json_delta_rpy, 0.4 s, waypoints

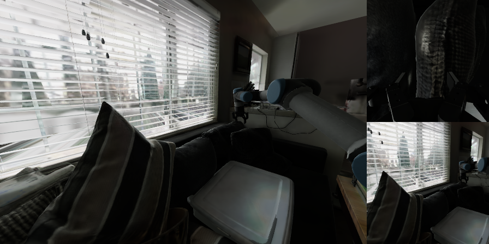R 690 -574 562, -7 -20 -98, -100 8 5, 64. Camera 305 622 826, 66 -72 -21, -74 -67 -3

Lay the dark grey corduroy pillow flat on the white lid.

{"arm": {"position": {"x": -1.7, "y": -5.8, "z": -9.2}, "rotation": {"roll": -0.1, "pitch": -0.1, "yaw": -0.8}}}
